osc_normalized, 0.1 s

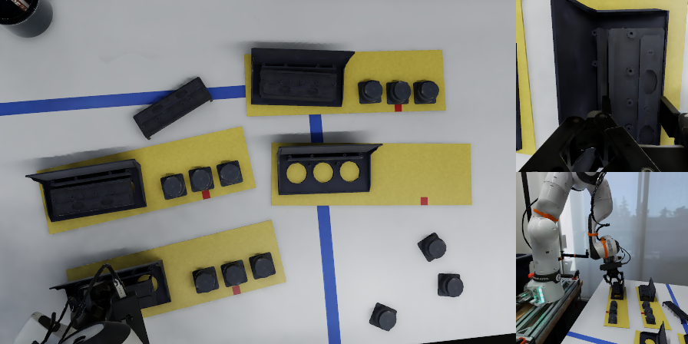R 300 287 47, 25 -10 -96, -97 -10 -24, 49. Camera 458 72 966, 5 -7 -100, -11 -99 6

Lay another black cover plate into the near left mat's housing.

[0.000, 0.000, 0.000, 0.000, 0.000, 0.000, 0.77]
